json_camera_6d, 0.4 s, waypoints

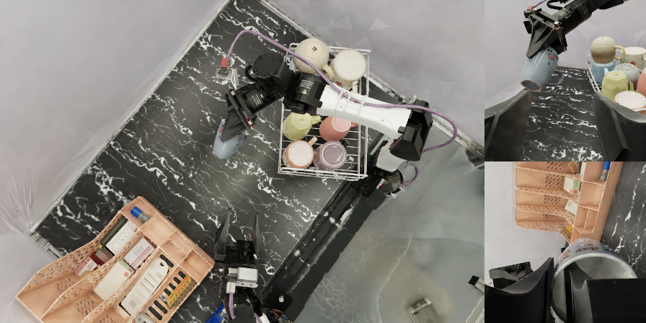R -46 -68 787, -86 46 23, 12 -27 96, 11. L 1 131 742, 16 -96 -24, 98 14 11, 60. Camera 1057, 0 -13 -99
{"right": {"position": [-0.046, -0.068, 0.787], "rotation": [-0.499, -0.848, -0.178, 0.115, -0.269, 0.956], "gripper": 0.011}, "left": {"position": [0.001, 0.131, 0.742], "rotation": [0.072, 0.256, -0.964, 0.984, 0.141, 0.111], "gripper": 0.060}}

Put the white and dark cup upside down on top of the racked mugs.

{"right": {"position": [-0.027, -0.051, 0.710], "rotation": [-0.498, -0.867, -0.016, -0.048, 0.009, 0.999], "gripper": 0.000}, "left": {"position": [0.001, 0.135, 0.736], "rotation": [-0.261, 0.285, -0.922, 0.965, 0.111, -0.239], "gripper": 0.060}}
